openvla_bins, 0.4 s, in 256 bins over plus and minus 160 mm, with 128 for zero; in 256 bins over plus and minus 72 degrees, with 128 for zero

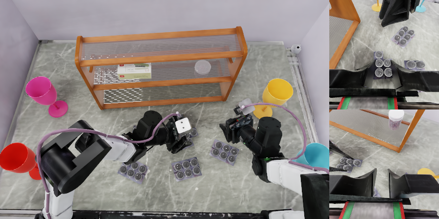R 219 47 861, -45 -54 71, 87 -44 21, 35. L 82 98 874, 90 -6 42, 26 86 -44, 50. Camera 852, -1 -44 -90

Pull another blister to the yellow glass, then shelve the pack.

87 137 127 129 110 85 99 128 128 128 128 128 128 126
